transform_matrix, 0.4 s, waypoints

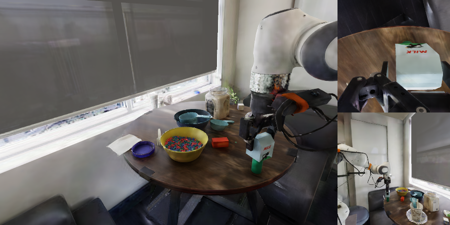R 434 139 97, 0 0 -100, 39 92 0, 75. Camera 294 622 405, 68 -63 -38, -70 -71 -8
matrix: -0.920 0.391 0.003 0.434 0.391 0.920 0.004 0.139 -0.001 0.005 -1.000 0.097; gripper: 0.075

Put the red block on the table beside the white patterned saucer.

matrix: -0.943 0.334 -0.001 0.442 0.334 0.943 0.008 0.136 0.004 0.007 -1.000 0.150; gripper: 0.087
